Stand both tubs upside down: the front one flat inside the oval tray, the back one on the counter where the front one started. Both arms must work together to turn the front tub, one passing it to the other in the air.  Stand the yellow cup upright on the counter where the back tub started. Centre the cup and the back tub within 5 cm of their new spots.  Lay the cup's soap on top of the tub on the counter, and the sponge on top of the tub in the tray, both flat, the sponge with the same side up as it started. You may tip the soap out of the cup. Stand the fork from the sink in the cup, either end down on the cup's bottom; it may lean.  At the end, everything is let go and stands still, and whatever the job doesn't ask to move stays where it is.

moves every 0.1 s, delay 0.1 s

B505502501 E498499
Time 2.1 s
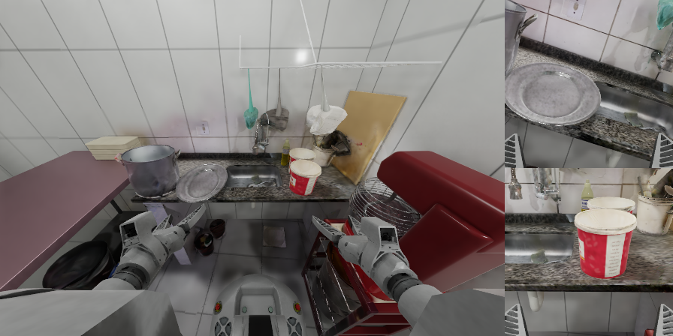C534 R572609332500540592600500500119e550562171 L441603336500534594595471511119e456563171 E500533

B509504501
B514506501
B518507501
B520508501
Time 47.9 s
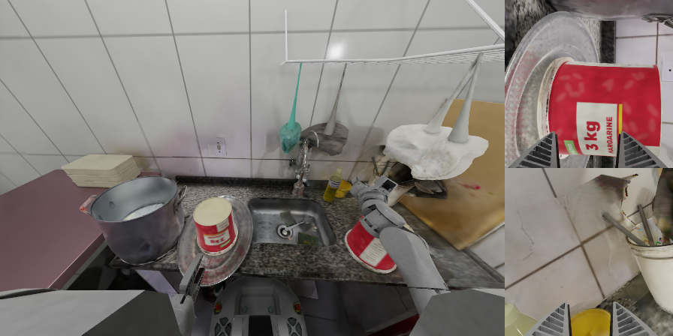C533 R634611392545527585577537447037e578603236 L457632307503530595501405530055e398557196 E500533

R513522527491498498500
R509514520494499499500
R509516518493498500500
R511523520491497500500
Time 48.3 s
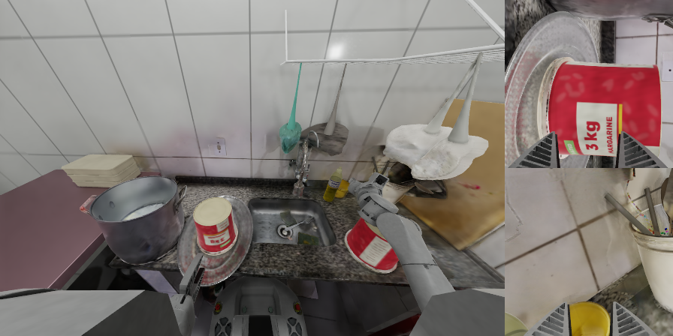C533 R638619400544535583579530446037e582603247 L457632307503530595501405530055e398557196 E500533

R514524522490497500500
R510516517493498500500
R508513514494499500500
R507515513495499501500
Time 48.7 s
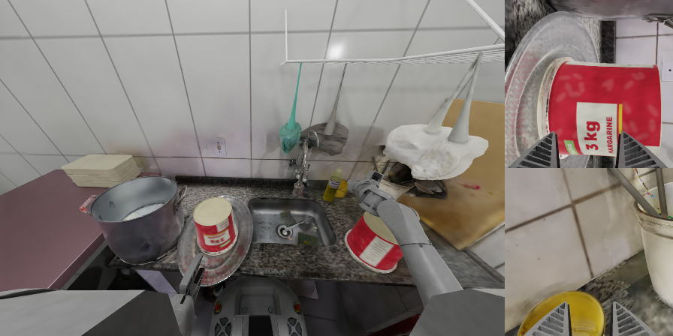C533 R643628408541545579581522445037e587600258 L457632307503530595501405530055e398557196 E500533

R507513512495498501500
R505510510496498500500
R504508508497499500500
R503507506497499500500
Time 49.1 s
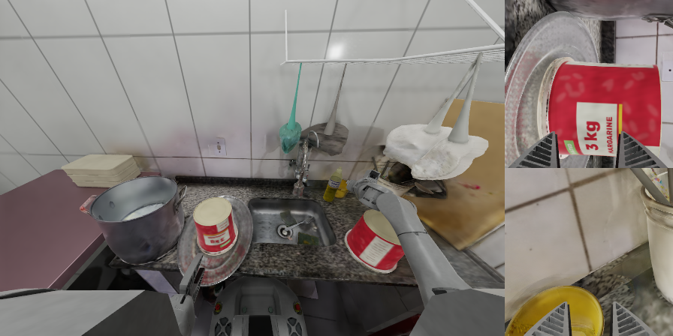C533 R645632412540549578581520446037e589599264 L457632307503530595501405530055e398557196 E500533

R503506504
R503505503498500500500
R503505503
R503504503498500500500
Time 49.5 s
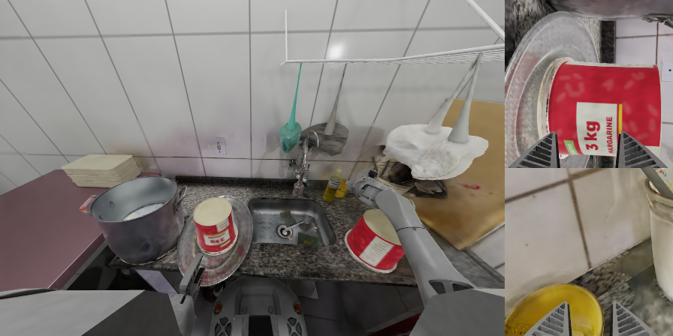C533 R646634414539551576582519445037e590597267 L457632307503530595501405530055e398557196 E500533

R502505503
R502504503498499500500
R501503501
hold
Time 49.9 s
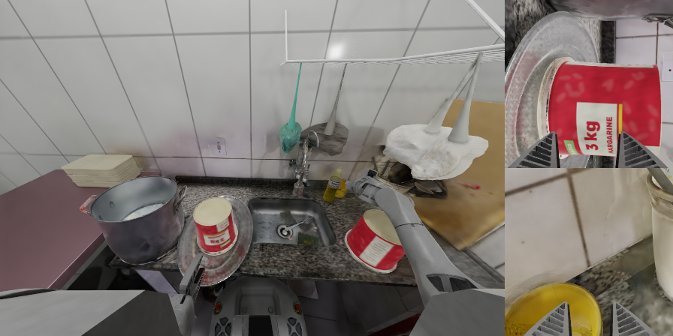C533 R647636414539553576582518446037e590597269 L457632307503530595501405530055e398557196 E500533

hold
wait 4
R503511506
R506521512
R509520513
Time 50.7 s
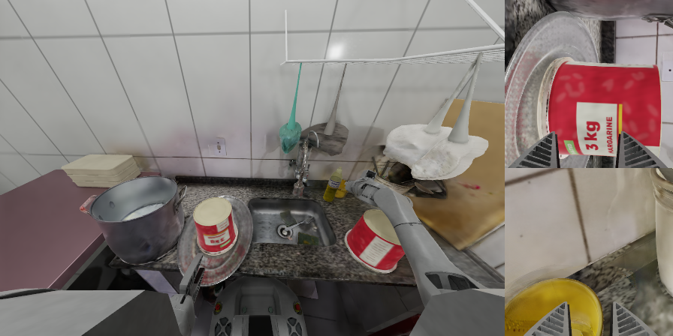C533 R647641416538554575582517446037e590596271 L457632307503530595501405530055e398557196 E500533

R509516512
R506508508
R504505505
R503505505
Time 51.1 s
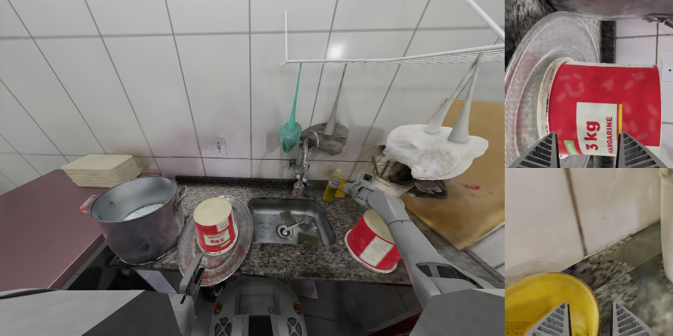C533 R649646419538554575582517446037e589595274 L457632307503530595501405530055e398557196 E500533

R502504503500500500462
R501500502500500500462
R501498501501500500481
R501500500500501500489
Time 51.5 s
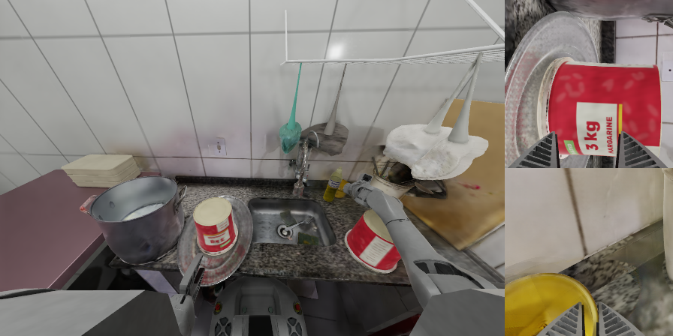C533 R649647421538553576582518446011e589594276 L457632307503530595501405530055e398557196 E500533

R501500500500501499489
R501500500500500499489
R504494499
R508488499
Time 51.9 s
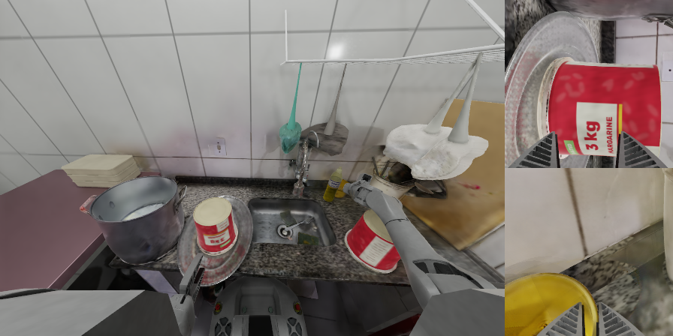C533 R650646421538553575582517446011e589594276 L457632307503530595501405530055e398557196 E500533

R510484499
R511483499
R507488500
R503494500
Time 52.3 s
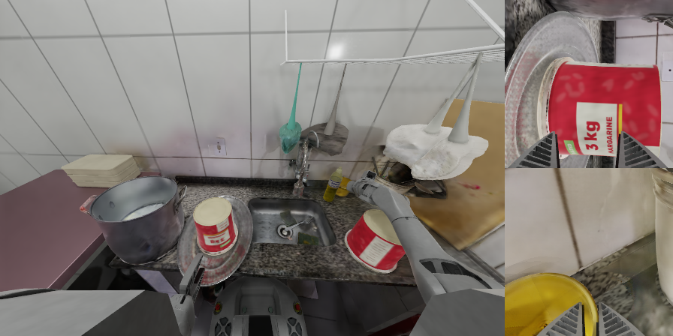C533 R653642420538553575583517446011e591593276 L457632307503530595501405530055e398557196 E500533

R501497500
R501497500
R501498500
R502498500
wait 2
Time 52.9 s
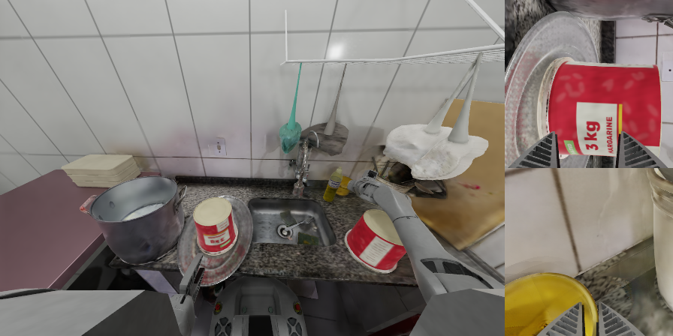C533 R653641420539553575582517446011e592593275 L457632307503530595501405530055e398557196 E500533

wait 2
R514484488505496497490
R527469475510491494490
R535466465512488491490
R533469462511488491490
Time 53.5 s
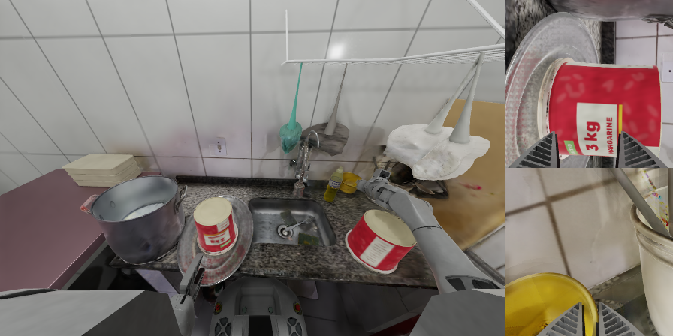C533 R660631415534543583587518455011e598594265 L457632307503530595501405530055e398557196 E500533

R527469459510489489490
R521468456510490487490
R507471452508492484490
R497473449507495482490
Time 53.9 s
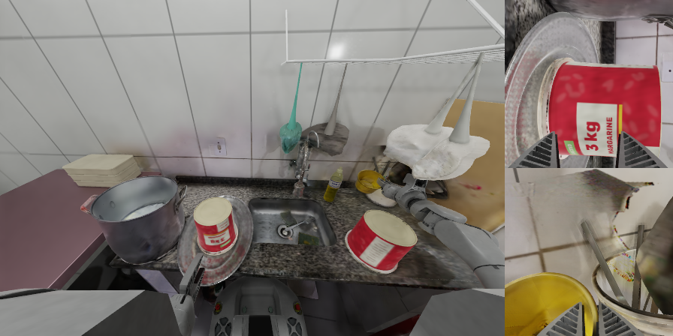C533 R671613398527521594595507471011e606592242 L457632307503530595501405530055e398557196 E500533

R487481456505497485490
R485489462503499488490
R485489466502500488490
R489492476501500492490
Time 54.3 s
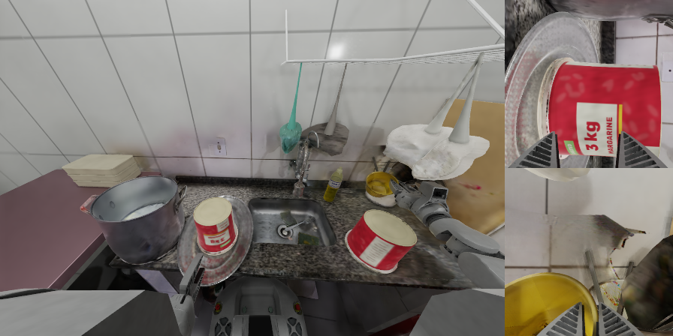C533 R667604383528510596596490473011e604591224 L457632307503530595501405530055e398557196 E500533

R488492477502501492490e487500476
R486488473502502489490e484499472
R484487468502502488490
R489492476502501492490
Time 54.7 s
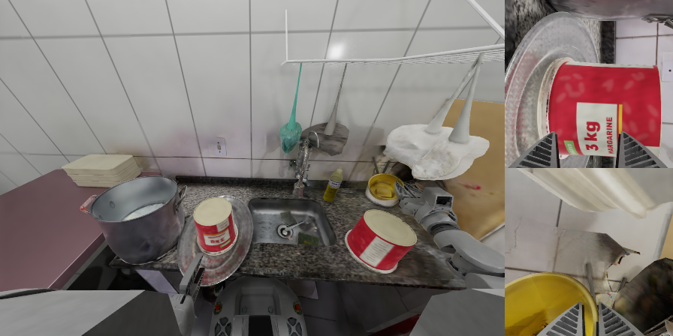C533 R662599373530503595593477471011e600589214 L457632307503530595501405530055e398557196 E500533

R490491476501500492490
R490486472501501489490
R489484467502501488490
R492491476501501492490
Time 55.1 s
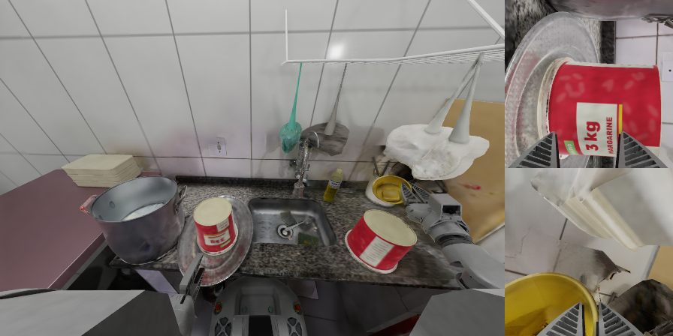C533 R658593363531496595589465469011e596586204 L457632307503530595501405530055e398557196 E500533

R503484471499500489490
R511473461498499484490
R508481464495499481490
R502493473493500481490
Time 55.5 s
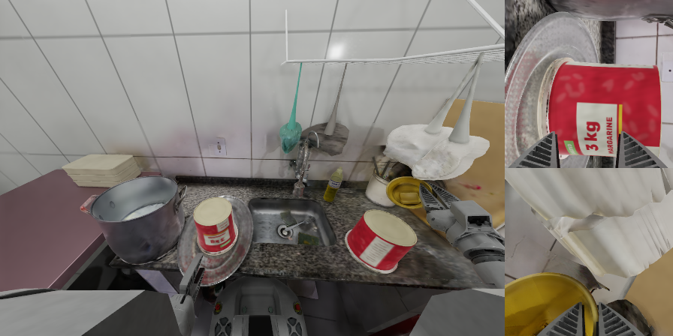C533 R661584351530492595580447470011e595580195 L457632307503530595501405530055e398557196 E500533

R495500483493501481490
R489504489494501481490
R485508493494501481490
R482511494493501482490
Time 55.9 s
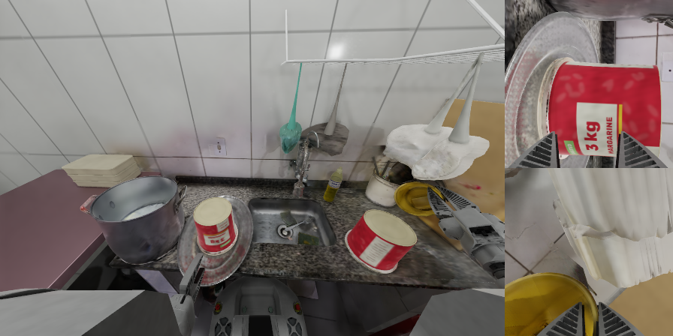C533 R658583347529491595563427474011e595576190 L457632307503530595501405530055e398557196 E500533

R483509495494502483490
R484508496494502484490e491498493
R486506497495502486490
R488504497496501487490
